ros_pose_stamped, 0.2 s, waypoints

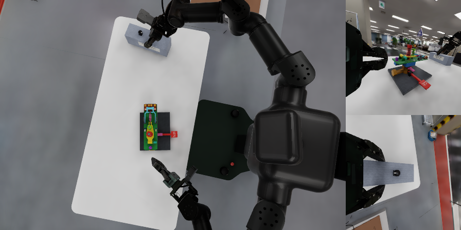R 623 -462 81, 49 -7 -87, -15 -99 0, 78. L 436 193 120, 82 -49 -30, -34 0 -94, 0. Camera 368 57 1193, 2 -11 -99, -98 -22 1
right_pose: {position: {x: 0.6226, y: -0.4622, z: 0.0809}, orientation: {x: 0.964, y: -0.071, z: 0.256, w: 0.017}}
right_gripper: {position: 0.0783}
left_pose: {position: {x: 0.4355, y: 0.1934, z: 0.1202}, orientation: {x: -0.457, y: 0.662, z: -0.540, w: 0.245}}
left_gripper: {position: 0.0000}

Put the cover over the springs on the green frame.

right_pose: {position: {x: 0.6247, y: -0.4548, z: 0.1349}, orientation: {x: 0.961, y: -0.052, z: 0.273, w: 0.008}}
right_gripper: {position: 0.0368}
left_pose: {position: {x: 0.4356, y: 0.1934, z: 0.1203}, orientation: {x: -0.457, y: 0.663, z: -0.540, w: 0.245}}
